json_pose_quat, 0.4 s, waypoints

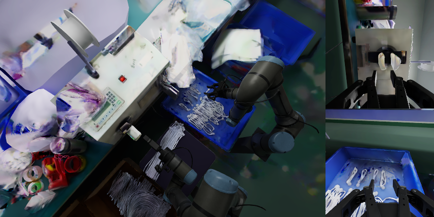R 506 -364 -149, 75 17 -64, 22 -98 0, 53. L 588 192 158, 100 0 0, 0 0 100, 40. Camera 477 189 1147, 14 -18 -97, -77 -64 0
{"right": {"position": [0.506, -0.364, -0.149], "rotation": [0.047, -0.901, -0.100, -0.420], "gripper": 0.053}, "left": {"position": [0.588, 0.192, 0.158], "rotation": [0.500, 0.499, 0.501, 0.499], "gripper": 0.040}}

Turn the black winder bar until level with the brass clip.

{"right": {"position": [0.506, -0.363, -0.149], "gripper": 0.052}, "left": {"position": [0.609, 0.195, 0.151], "rotation": [0.487, 0.508, 0.490, 0.515]}}
